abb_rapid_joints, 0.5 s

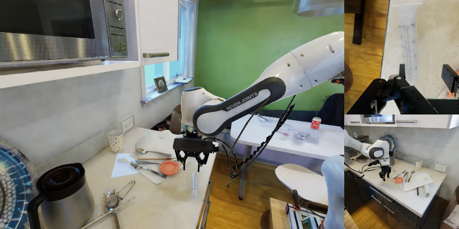R joints 21 -2 -23 -128 -1 124 75, 509 -25 81, -3 0 -100, 98 22 -3, 56. Camera 335 548 554, 40 -85 -36, -90 -43 1
MoveAbsJ [20.7,-2.4,-23.3,-128.1,-0.8,124.4,74.6], vmax, fine, tool0;
g_MoveTo 56.2;

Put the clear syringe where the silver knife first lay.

MoveAbsJ [21.1,-6.0,-22.9,-134.3,-2.9,128.8,70.3], vmax, fine, tool0;
